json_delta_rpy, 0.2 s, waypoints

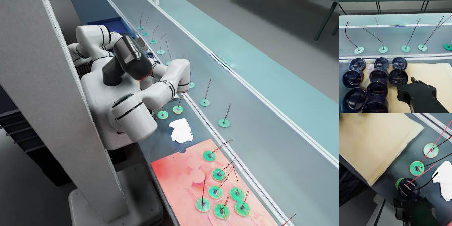R 127 95 43, -8 -2 -100, 64 -77 -3, 62. L 283 438 61, 54 0 -84, -1 -100 -1, 25. Camera -69 -610 869, 29 62 -73, 91 -42 0

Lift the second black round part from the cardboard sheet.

{"right": {"position": {"x": -9.5, "y": 13.1, "z": -12.2}, "rotation": {"roll": 0.1, "pitch": 0.4, "yaw": 0.1}, "grip": 0.78}, "left": {"position": {"x": 5.7, "y": 1.0, "z": -11.2}, "rotation": {"roll": -0.8, "pitch": -5.3, "yaw": 1.2}, "grip": 0.40}}
